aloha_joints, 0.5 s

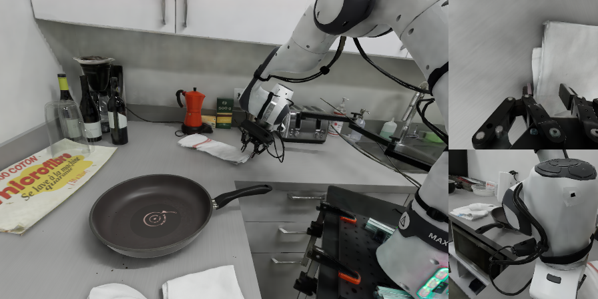R joints -36 47 -6 -103 51 162 13, 505 -463 25, 33 -5 -94, 93 -15 34, 46. Camera 270 465 463, 32 -85 -41, -92 -39 9
[-0.630, 0.825, -0.104, -1.806, 0.885, 2.828, 0.226, 0.52]

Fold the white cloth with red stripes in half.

[-0.630, 0.825, -0.104, -1.806, 0.883, 2.827, 0.227, 0.00]
